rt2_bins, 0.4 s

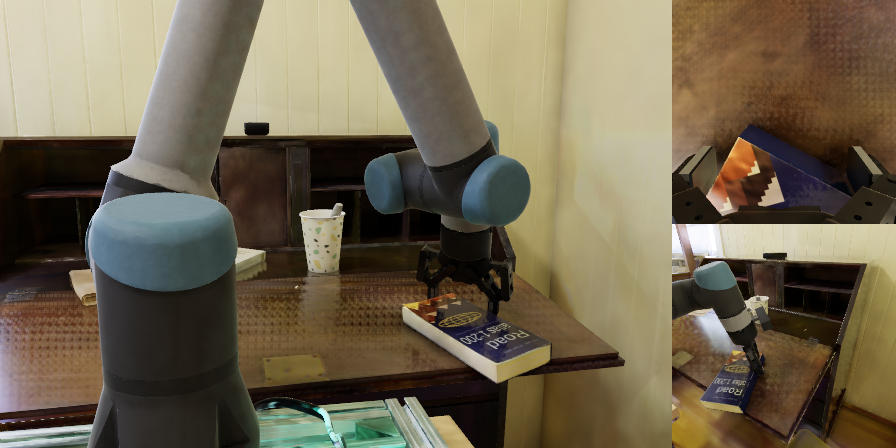R 315 -409 -10, 26 -11 -96, -62 -78 -8, 85. Camera -480 -62 280, 97 -17 -18, -18 -98 0

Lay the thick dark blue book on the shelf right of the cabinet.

0 120 130 130 128 128 130 0
